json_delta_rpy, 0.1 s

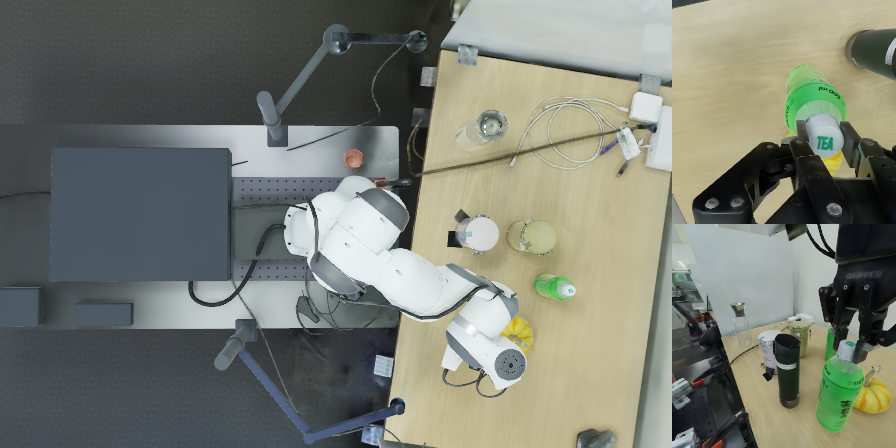R 351 -291 249, 2 0 -100, 34 94 1, 32. Camera -67 -12 2013, 3 1 -100, 100 0 3

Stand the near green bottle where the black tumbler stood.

{"arm": {"position": {"x": 13.7, "y": 13.0, "z": 21.2}, "grip": 0.00}}
